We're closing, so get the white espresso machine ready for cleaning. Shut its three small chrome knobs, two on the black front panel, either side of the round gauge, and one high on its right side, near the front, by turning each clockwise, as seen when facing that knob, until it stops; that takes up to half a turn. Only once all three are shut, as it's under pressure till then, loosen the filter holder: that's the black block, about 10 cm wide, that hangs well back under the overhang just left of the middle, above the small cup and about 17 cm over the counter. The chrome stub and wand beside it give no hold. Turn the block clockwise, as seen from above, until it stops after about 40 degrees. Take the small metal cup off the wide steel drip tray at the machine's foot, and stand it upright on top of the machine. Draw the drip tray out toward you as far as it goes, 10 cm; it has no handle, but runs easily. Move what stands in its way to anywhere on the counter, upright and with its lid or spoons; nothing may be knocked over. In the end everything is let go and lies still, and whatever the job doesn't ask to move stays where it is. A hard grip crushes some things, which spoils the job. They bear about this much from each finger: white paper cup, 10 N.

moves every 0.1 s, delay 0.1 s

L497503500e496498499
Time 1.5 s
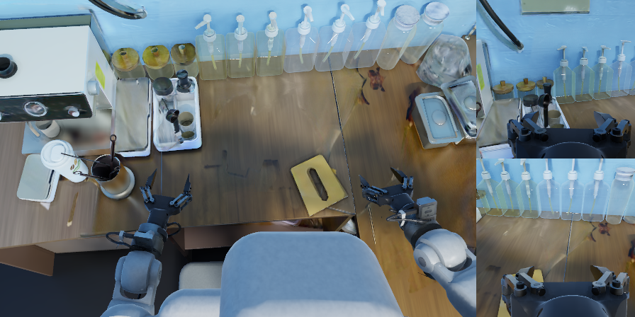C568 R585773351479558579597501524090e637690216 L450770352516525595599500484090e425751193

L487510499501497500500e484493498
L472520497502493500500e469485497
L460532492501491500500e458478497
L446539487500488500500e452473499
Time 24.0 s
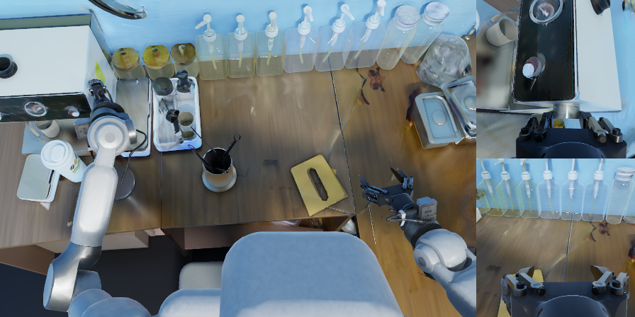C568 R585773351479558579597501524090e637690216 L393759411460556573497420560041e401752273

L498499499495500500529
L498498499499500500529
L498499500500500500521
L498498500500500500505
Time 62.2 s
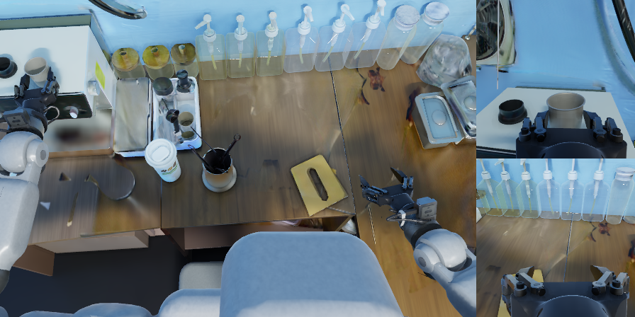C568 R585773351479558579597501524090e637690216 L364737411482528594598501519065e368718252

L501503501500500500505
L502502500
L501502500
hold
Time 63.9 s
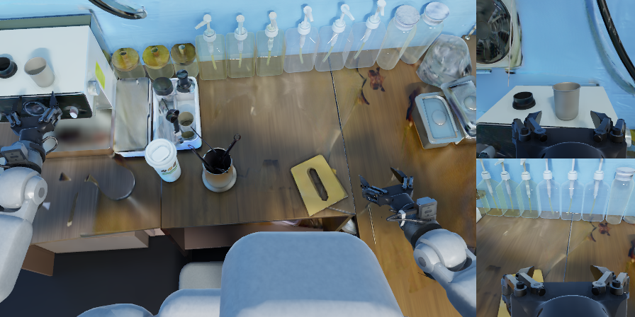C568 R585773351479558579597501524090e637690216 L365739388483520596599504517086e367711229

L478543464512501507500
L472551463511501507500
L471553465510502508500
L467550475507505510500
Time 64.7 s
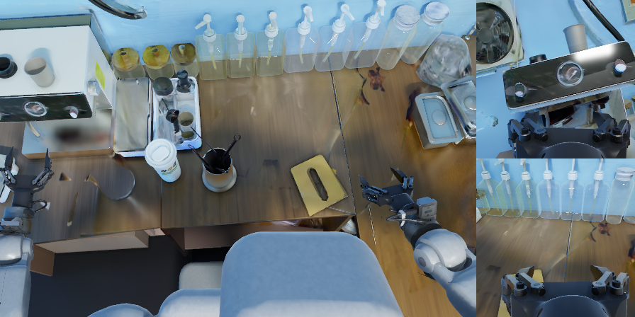C568 R585773351479558579597501524090e637690216 L348773372501499600597526500088e376728225

L474531536488512515500e502517561
L482524536491507510500
L490518534494504506500
L499512530498502502500
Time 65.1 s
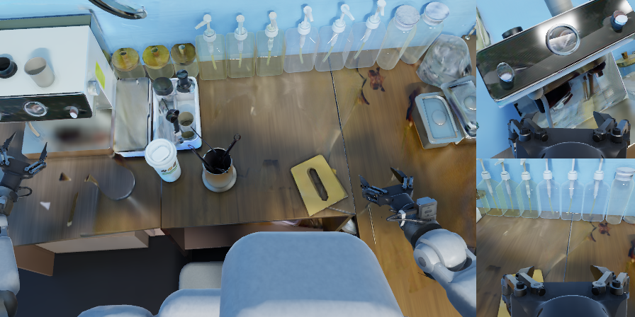C568 R585773351479558579597501524090e637690216 L342786388517516597588542478088e377734248

L500506528
L500503515
L498499505
L497499500
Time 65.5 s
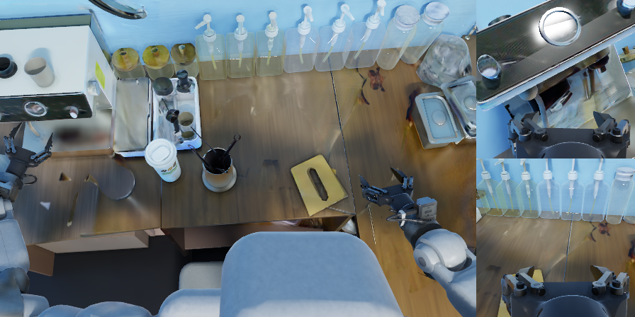C568 R585773351479558579597501524090e637690216 L342788394517516597588542478088e379737258

L499498501
L500497501
L499498501
L499498500
hold
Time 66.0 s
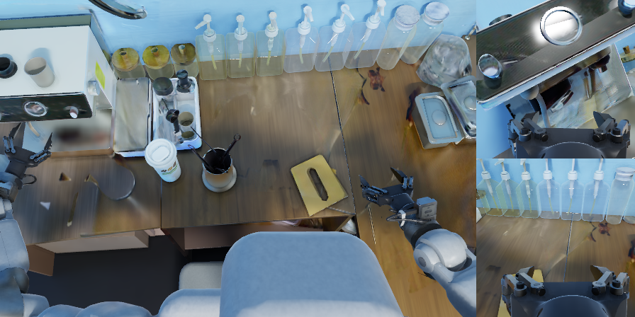C568 R585773351479558579597501524090e637690216 L342788395517516597588542478088e379736258

hold
hold
hold
L498500507
L498500514
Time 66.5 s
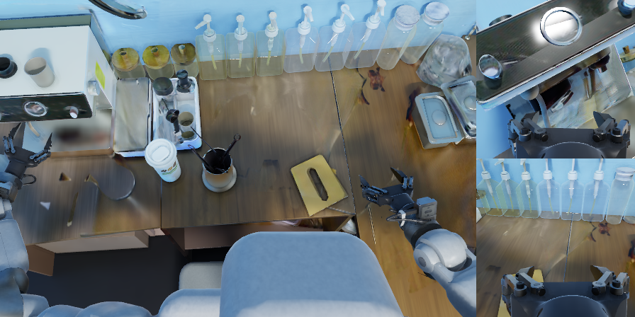C568 R585773351479558579597501524090e637690216 L342788395517516597588542478088e380736259

L501501516
L503504513
L503503512
L503503512
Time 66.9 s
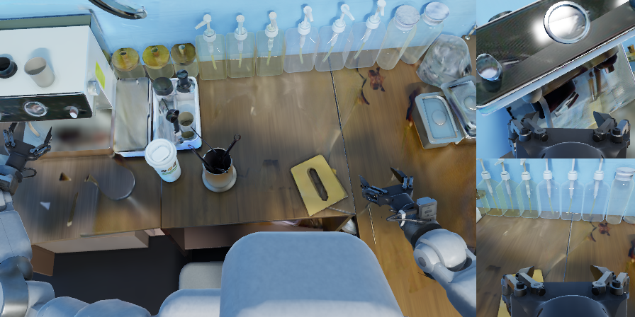C568 R585773351479558579597501524090e637690216 L341788400516516597588542478088e381737265

L503503513500499499500
L502503512
L501502512500497500500
L499501511500495500500
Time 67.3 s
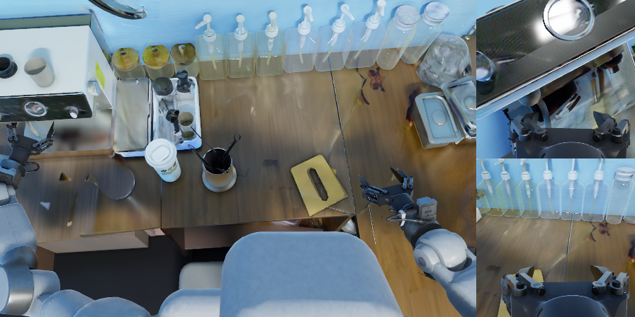C568 R585773351479558579597501524090e637690216 L341789405514516598589542480088e383737270

L502500511500495500500
L503502510500495500500
L503501510500496500500
L504501510500496500500
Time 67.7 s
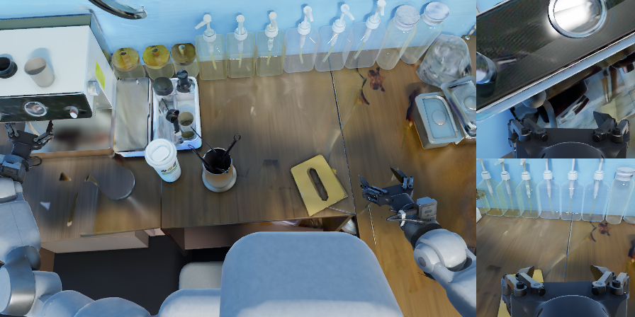C568 R585773351479558579597501524090e637690216 L339788408506516599590542488089e384738270

L503501511500496500500e507507503
L504501511500496499500e508507504
L505500509
L506499507
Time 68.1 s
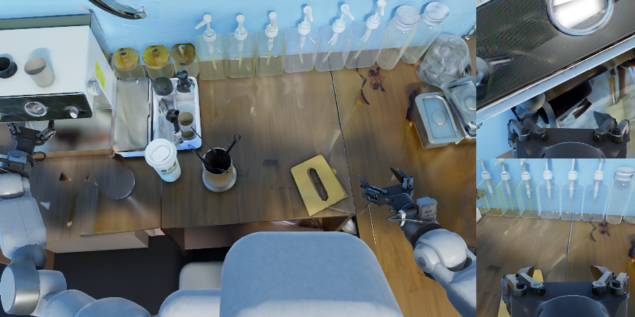C568 R585773351479558579597501524090e637690216 L338789412499517599591542494089e386740271

L506500505
L506500504
L506500503
L506500503
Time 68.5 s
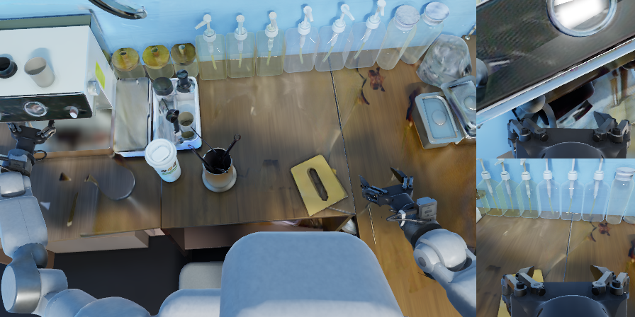C568 R585773351479558579597501524090e637690216 L338789412498517599591542495089e386740271

L506501503
L506501503
L506500502
L505500502
L505500502
L505500502
L505500502
L505500502
L505500502
L505500502
L505500502
L505500502
L505500502
L501501498
L498501494
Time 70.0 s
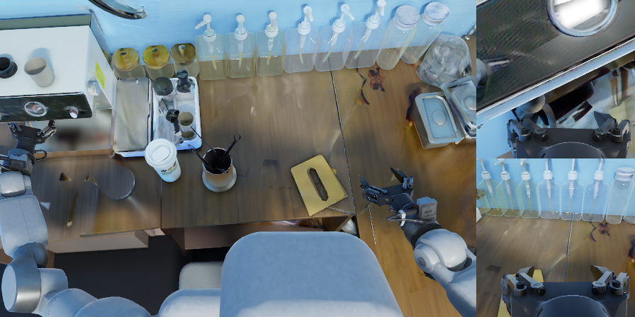C568 R585773351479558579597501524090e637690216 L338789413498516599591542495090e386740270

L498501484501499499500
L498501476501497498500
L497500471502493496500
L495495470504490494500
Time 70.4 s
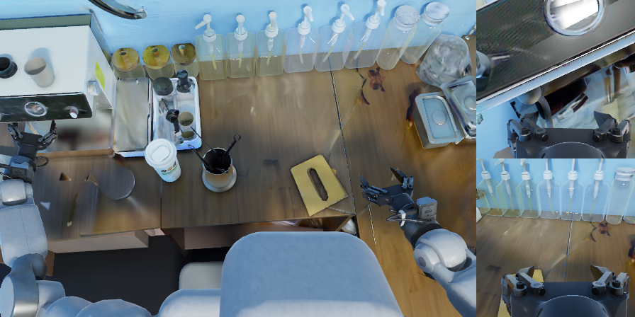C568 R585773351479558579597501524090e637690216 L339789405495514599592538499090e386742261

L494491477506485490500
L490488484507481487500
L491485488508481486500
L488485487509480486500
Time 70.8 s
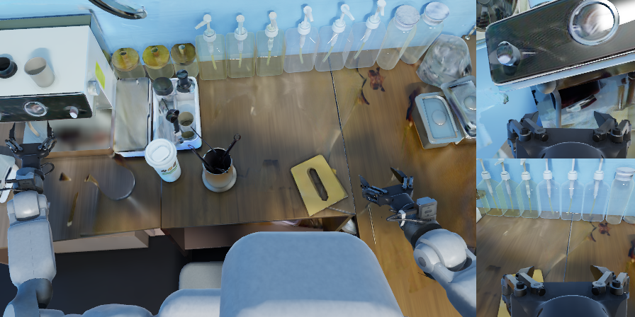C568 R585773351479558579597501524090e637690216 L337786398476509597595523521090e387747250

L484485488508481487500
L484489489507483488500
L479491500504488492500
L478496511502494496500
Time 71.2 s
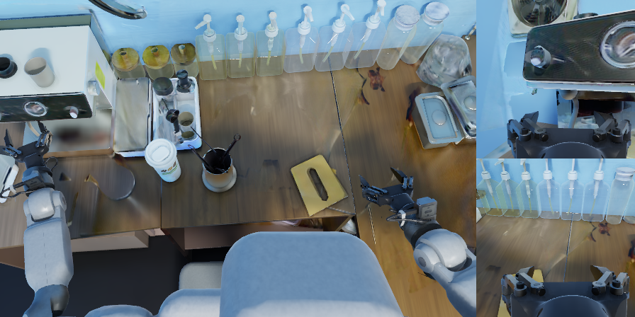C568 R585773351479558579597501524090e637690216 L332782396454506589589502546090e393752249

L478497513501496499500
L483503510
L488505508
L488503507
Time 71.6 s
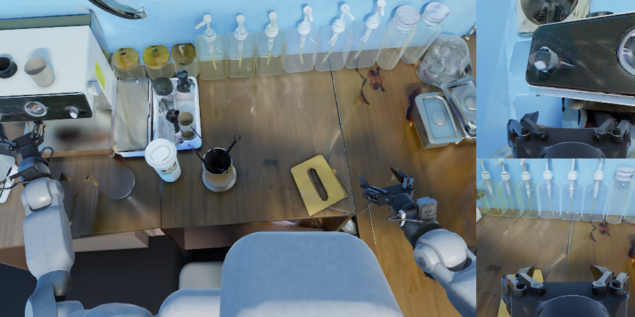C568 R585773351479558579597501524090e637690216 L326781402452505587587500548090e394752256

L490502506
L492502506
L493501507
L494501507
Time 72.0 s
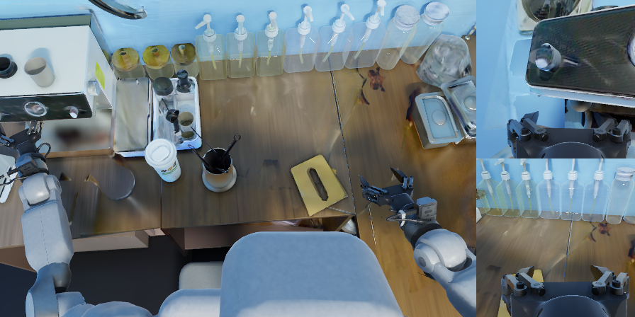C568 R585773351479558579597501524090e637690216 L324781404451505587587500549090e395751260

L495501506
L496501506
L496501505
L496501504
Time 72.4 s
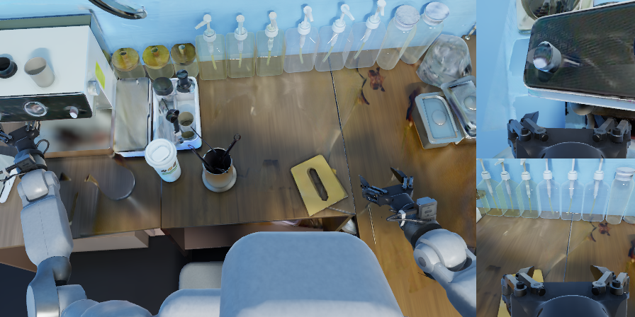C568 R585773351479558579597501524090e637690216 L322781406451505587587500550089e395751263

L497500504
L497499504
L499499504
L501498503
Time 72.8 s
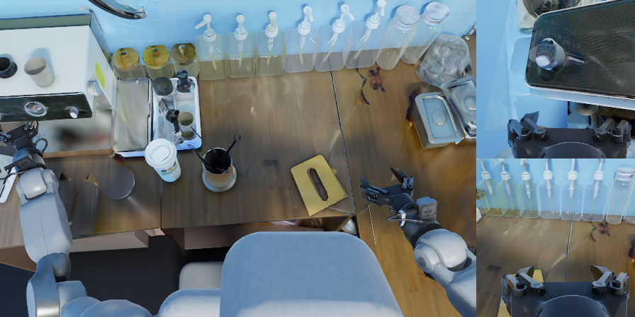C568 R585773351479558579597501524090e637690216 L321782407450506586587501550089e395750265

L502498502
L502498502
L502498502
L502498502
L502498502
L502498502
L502498502
L502498502
L502498502
L502498502
L502498502
L508497492
L514497481
L517496470
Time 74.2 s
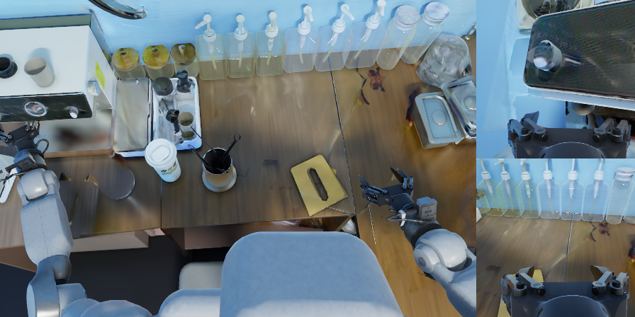C568 R585773351479558579597501524090e637690216 L325781405452505587587500549089e395751260

L515495462
L517503467497501499460
L520513475495502498460
L520526487492503497460
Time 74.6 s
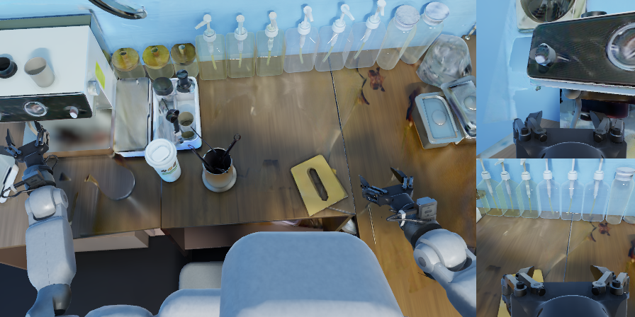C568 R585773351479558579597501524090e637690216 L333783394453509588588500547069e394753247

L520536496489503496460
L520535502486505494460
L519530504484506493466
L517521507482507493482
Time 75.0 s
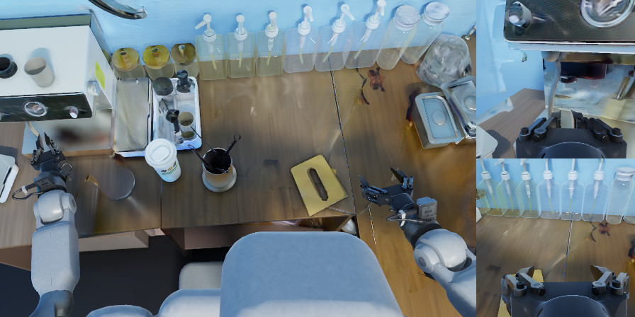C568 R585773351479558579597501524090e637690216 L343798392461528588591501541010e394753244

L518519509480508492500
L517518506482507493500
L514518503485505495500
L505513499492502497500
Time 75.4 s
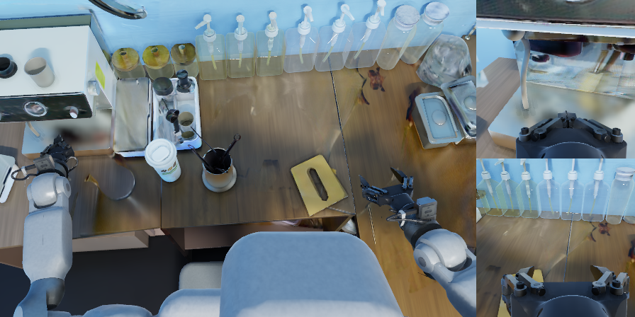C568 R585773351479558579597501524090e637690216 L353806395475554581595500530000e390749250

L497503499
L492501497
L492500497
L493500497e495495499
L493500497
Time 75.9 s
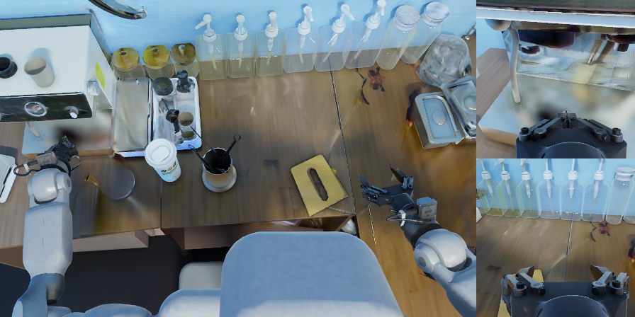C568 R585773351479558579597501524090e637690216 L355808396477557579596499528000e389748252

L494501497
L497501499
hold
hold
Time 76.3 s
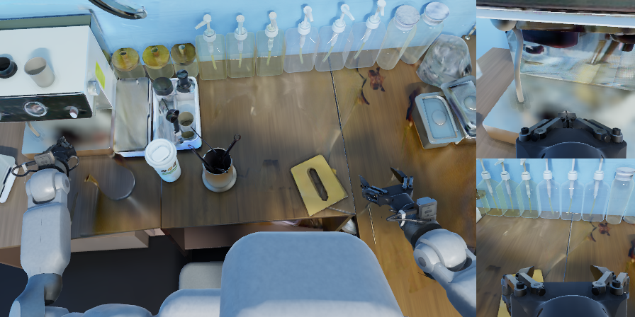C568 R585773351479558579597501524090e637690216 L353809395476557578596500529000e388747252

hold
hold
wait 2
L500507500
L501514499
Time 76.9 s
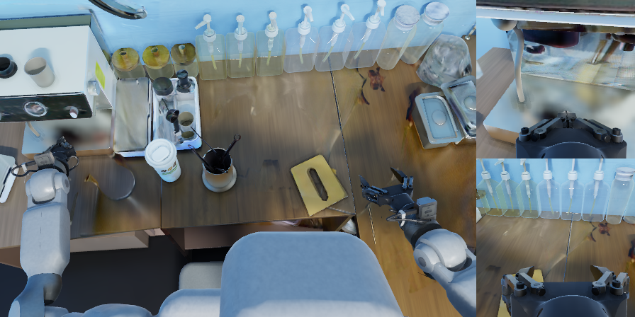C568 R585773351479558579597501524090e637690216 L353809395476557578596500529000e388747252

L502516499
L504513500
L503509500
L503509500e498498502
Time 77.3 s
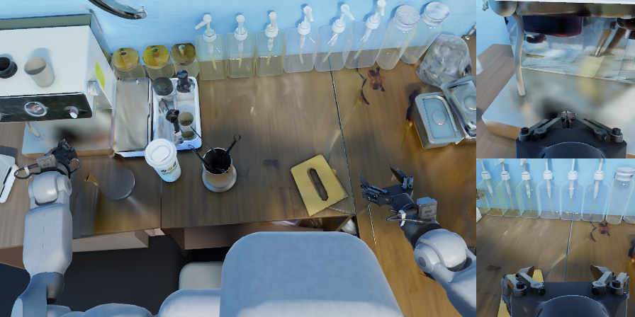C568 R585773351479558579597501524090e637690216 L352813395476557578596500530000e389748253

L503506500e498497502
L501505499
L501504498
L502504498
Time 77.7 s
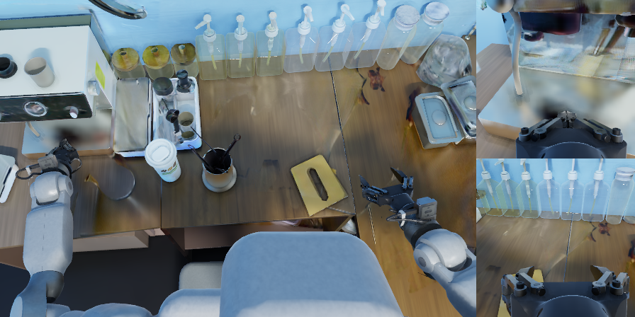C568 R585773351479558579597501524090e637690216 L353814396476557579596500529000e388747253

L502504498
L502504498
L501504498
L501504498
L501503498
L501503498
L502503491
L502504483
L503503476
L503503473
L503503471
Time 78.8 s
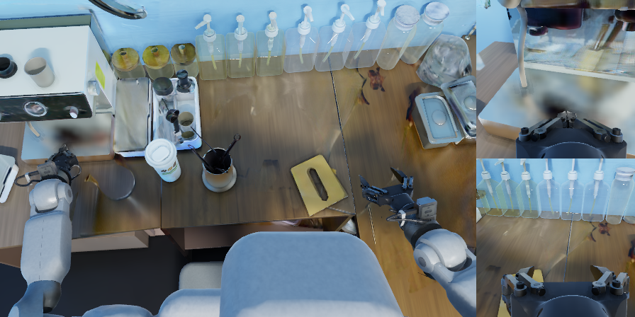C568 R585773351479558579597501524090e637690216 L354814388476557579596500529000e387746246

L503503471
L503503471
L503503471
L503503475
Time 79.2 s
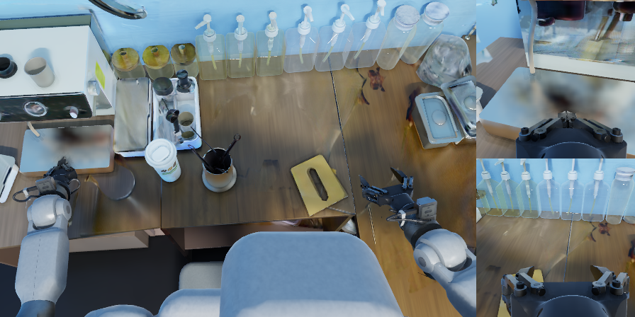C568 R585773351479558579597501524090e637690216 L354814377476556579596500529000e385744236

L503503478
L502503481
L502503483
L502503485
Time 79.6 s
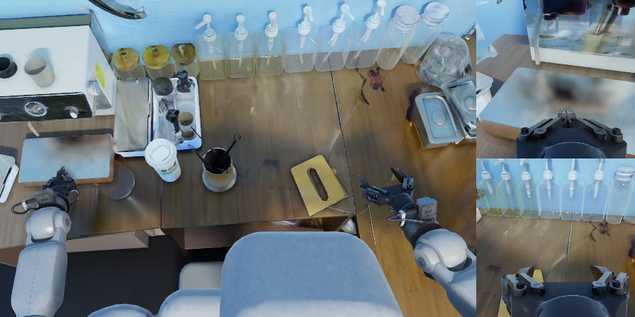C568 R585773351479558579597501524090e637690216 L355814371476556579596500529000e385742229

L502503485
L501497489
L500491493e494490493
L500491497e494492497
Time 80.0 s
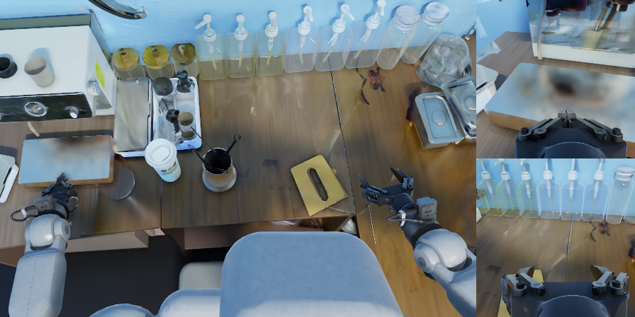C568 R585773351479558579597501524090e637690216 L356814365476558578596500529000e384741225

L499492502
L499493505
L498493505
L498493505
L498493505
L499493504
